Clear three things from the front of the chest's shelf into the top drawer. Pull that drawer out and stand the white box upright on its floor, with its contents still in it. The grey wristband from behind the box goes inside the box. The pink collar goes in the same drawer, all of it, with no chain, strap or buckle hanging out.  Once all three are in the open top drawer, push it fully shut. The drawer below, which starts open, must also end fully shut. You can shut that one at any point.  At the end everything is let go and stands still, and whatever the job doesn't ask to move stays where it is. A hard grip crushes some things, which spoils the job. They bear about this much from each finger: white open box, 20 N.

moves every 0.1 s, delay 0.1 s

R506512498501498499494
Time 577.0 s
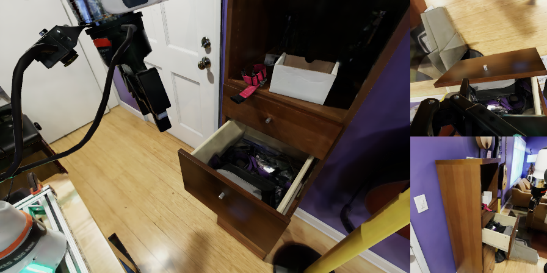C544 R479566322518597485445523580088e359501280

R512523496502496499494
R519535494504494498485
R524542491504493497490
R526545490504493497492
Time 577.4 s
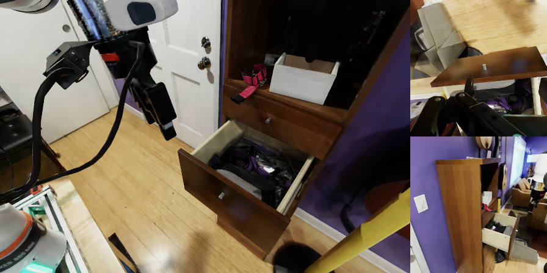C544 R482571322519597487443521579075e359501280

R520533492503494497500
R520532493503494497489
R522533493503493497489
R525538492503492496492
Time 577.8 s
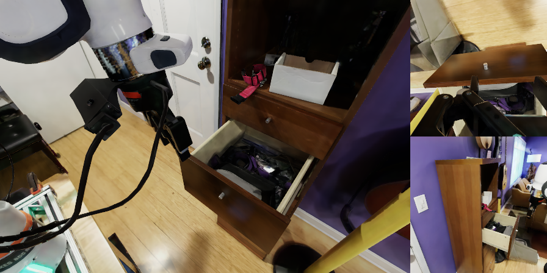C544 R487582320521597492440519578069e362500280

R520531493502493497500
R521533493502493497490
R523534494503493497489
R526539493503492496492
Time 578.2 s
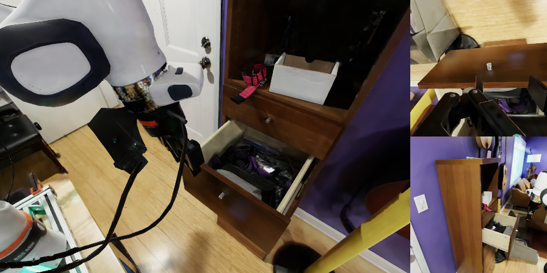C544 R493593317524597497436518574054e367499281

R520532495503494497500
R521534496503493498490
R522535498504493498490
R525539497505492497490
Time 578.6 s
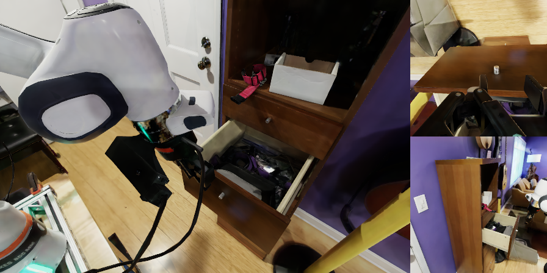C544 R498603315526596501432518571045e374498283

R521532497504494497500
R522534497503494497490
R524535498503494497490
R527538498504493497493
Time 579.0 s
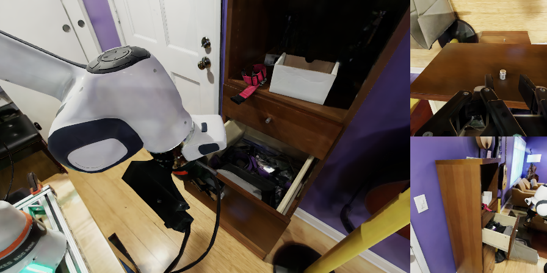C544 R503613314528596507428516568033e383498286

R532539502502494497500
R537538506501495497500
R535528507499496497500
R538517513497497497500
